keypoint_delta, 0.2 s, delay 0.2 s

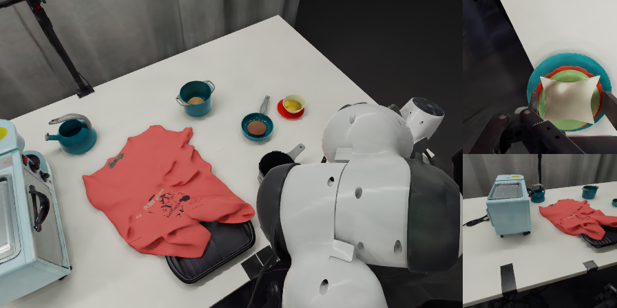R 408 832 370, -6 99 -14, -11 13 99, 71. Camera 871, 0 86 51, 100 0 0

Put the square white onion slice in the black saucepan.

R500497499499502523504496479
